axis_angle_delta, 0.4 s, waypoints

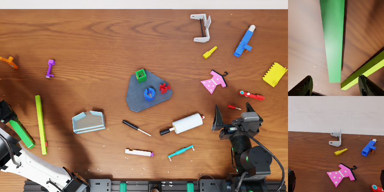R 246 -237 184, 99 7 -10, 8 -100 2, 92. L 212 505 71, -19 -18 -97, 67 -74 1, 49. Camera 29 36 909, 33 0 -94, 0 -100 0

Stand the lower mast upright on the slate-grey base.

left position: -0.6 -0.4 -3.5; rotation: 0.35 -0.63 0.69 0.8; gripper: 4.8
